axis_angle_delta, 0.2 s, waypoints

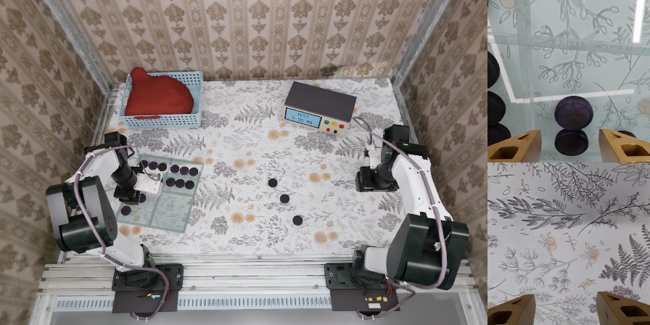R 234 -349 97, 15 -1 -99, 0 -100 1, 41. L 251 366 40, 0 1 -100, -100 8 0, 40. Camera -156 -6 944, 49 3 -87, 0 -100 -4

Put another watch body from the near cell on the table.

right position: 0.0 0.0 0.0; rotation: -0.20 -0.95 0.26 0.1; gripper: 4.0
left position: -0.2 0.0 -1.0; rotation: 0.53 0.79 0.31 0.4; gripper: 4.0
